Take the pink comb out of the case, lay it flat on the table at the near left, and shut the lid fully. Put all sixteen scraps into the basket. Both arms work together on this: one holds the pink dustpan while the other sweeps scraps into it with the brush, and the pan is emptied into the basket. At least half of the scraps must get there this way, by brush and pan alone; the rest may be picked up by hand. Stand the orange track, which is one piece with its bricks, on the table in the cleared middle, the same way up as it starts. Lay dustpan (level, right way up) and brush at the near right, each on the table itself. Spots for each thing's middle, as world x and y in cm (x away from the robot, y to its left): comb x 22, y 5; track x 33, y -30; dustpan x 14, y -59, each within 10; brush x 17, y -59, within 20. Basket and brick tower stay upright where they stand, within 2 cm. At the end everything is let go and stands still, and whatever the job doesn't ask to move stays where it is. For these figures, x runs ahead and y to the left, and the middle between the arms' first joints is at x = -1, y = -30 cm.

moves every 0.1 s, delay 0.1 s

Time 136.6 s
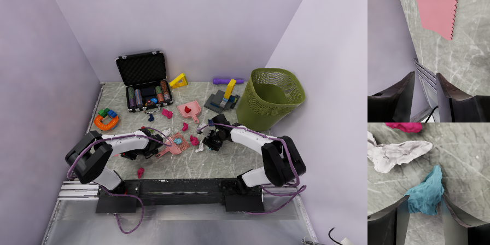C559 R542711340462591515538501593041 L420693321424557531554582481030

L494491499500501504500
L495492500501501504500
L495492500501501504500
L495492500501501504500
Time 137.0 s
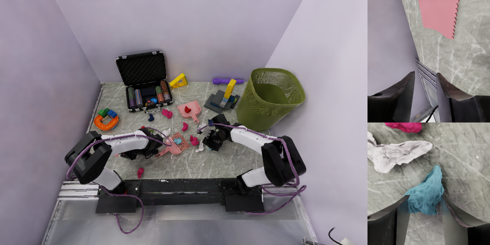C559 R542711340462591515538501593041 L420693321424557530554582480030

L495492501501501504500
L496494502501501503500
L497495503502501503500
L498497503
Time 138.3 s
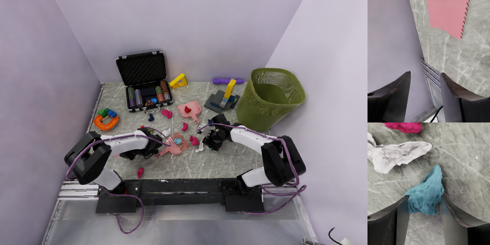C559 R542711340462591515538501593041 L419691322422554532550584481055

R505458496 L500493527500508500520
R507447496502501501490 L500493529501509500515
R510443494502503502490 L501492532501509501505
R514447491501504501490 L501492533501510501500
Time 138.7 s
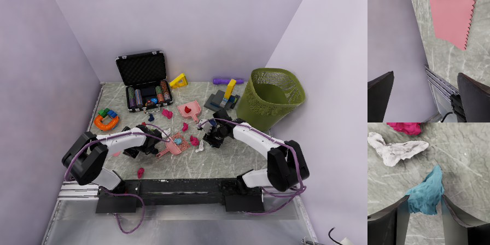C559 R542701341461591517538499592041 L418689328424553536549584479088

R516451488501507502490 L502490536501511501500
R516452487502509503490 L502489539502512501500
R516451488503512504490 L502487543503512501500
R512462489502510504490 L503490535503510501500
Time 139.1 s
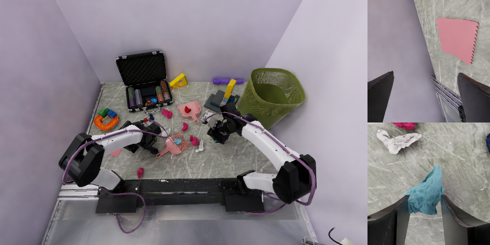C559 R545686341460589523543496590041 L418686336427553542546585474088

R511462491503511504490 L503489537503510501500
R513462491503512504490 L503488540503511501500
R514454492504514505490 L503485546504512500500
R512461494505512505490 L503486538504510500500
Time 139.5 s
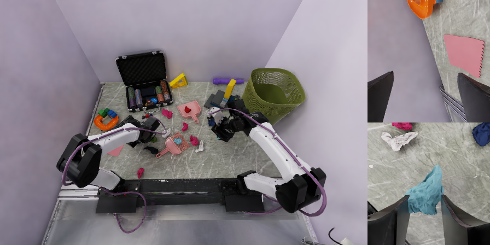C559 R548675341459586530552495585041 L418684345429552548542585470088

R513461494505513505490 L505485540505511499500
R514462492504513504490 L505485542504512499500
R515455493505515505490 L504484547505513499500
R512462494505512504490 L505487539505511498500
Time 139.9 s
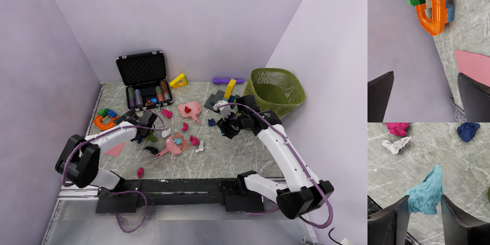C559 R550664341459582539561493579041 L418681354432550554537587467088

R513462493506513505490 L507487541505512497500
R515462493505514505490 L509487544504513497500
R516455494506516505490 L508485550505514497500
R513462495506513504490 L508488542505512497500
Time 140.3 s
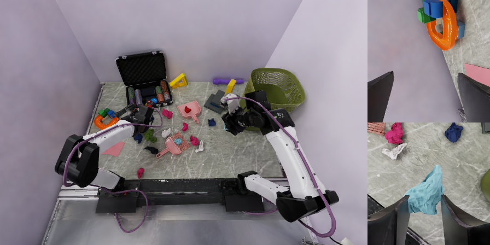C559 R553652341460578548569491572041 L417678363437548560534588465088

R514463495506513504490 L508490543504513497500
R518464496505515505490 L508490545504514498500
R522457499506517505490 L507487551504515498500
R524455504506518506490 L508485555505516498500
